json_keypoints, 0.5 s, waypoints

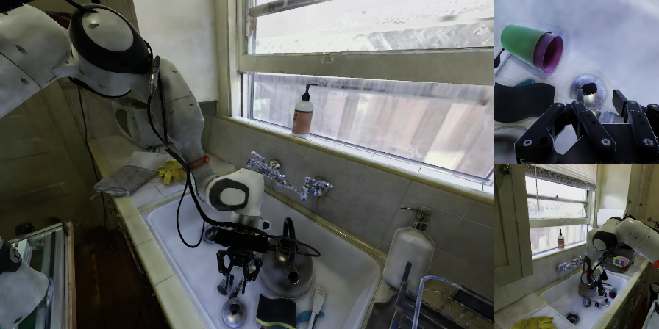R 422 -210 -73, -44 -32 -84, -62 79 3, 46. Camera 236 -464 501, 58 67 -46, 76 -65 2
{"arm": {"points": [474.9, -171.6, 28.1, 442.5, -235.8, -73.4, 401.6, -183.6, -71.7]}}

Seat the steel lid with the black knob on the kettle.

{"arm": {"points": [457.5, -183.9, -19.8, 430.3, -248.7, -122.5, 386.8, -199.1, -121.1]}}
